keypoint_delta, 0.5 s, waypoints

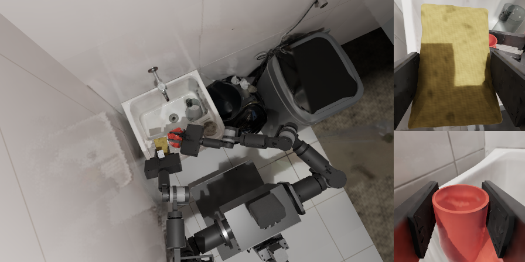R -134 1311 214, -95 25 19, 24 20 95, 32. L -166 1215 128, -15 76 63, 97 0 23, 54. Camera 1394, 0 98 18, 100 0 0

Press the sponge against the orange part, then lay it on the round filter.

R505522503505503522499497490 L500502500495501498507500501
